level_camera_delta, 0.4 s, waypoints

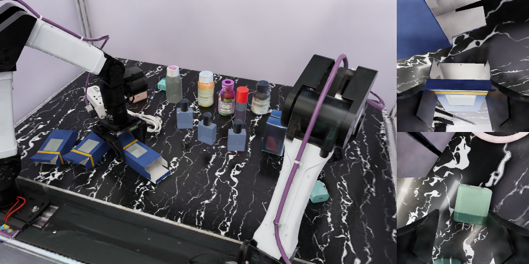R 296 632 661, -15 79 59, 98 3 21, 66. L -188 628 700, 5 100 -9, 68 3 73, 62. Camera 651, 0 63 78, 100 0 0

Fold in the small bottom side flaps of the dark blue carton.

R500410500509508496520 L500500500501500499495
